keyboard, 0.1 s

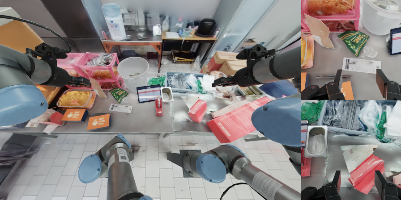R 364 342 300, -2 88 47, 100 0 5, 53. L -346 333 297, 1 87 49, 100 0 -2, 53. Camera 768, 0 86 52, 100 0 0

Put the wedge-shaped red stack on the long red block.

R> d4 f7 w4 q4 x34 L> d21 f8 s3 e1 x27
